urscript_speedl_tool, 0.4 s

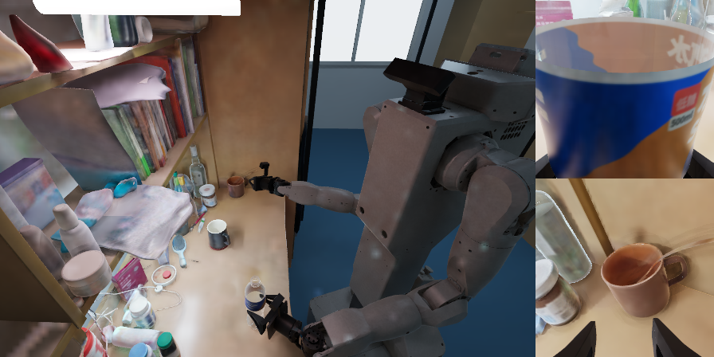R -74 763 1096, -64 30 71, 77 29 57, 36. L -38 828 473, -80 8 59, 60 0 80, 63. Base. Camera 943, 0 56 83, 100 0 0

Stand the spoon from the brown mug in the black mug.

speedl(in_tool([0.036, 0.074, 0.033, -0.11, 0.07, 0.14]), a=5) # right
rq_move(154) # right
speedl(in_tool([0.000, 0.000, 0.000, 0.00, 0.00, 0.00]), a=5) # left
rq_move(193) # left
set_base([0.000, 0.000, 0.000])
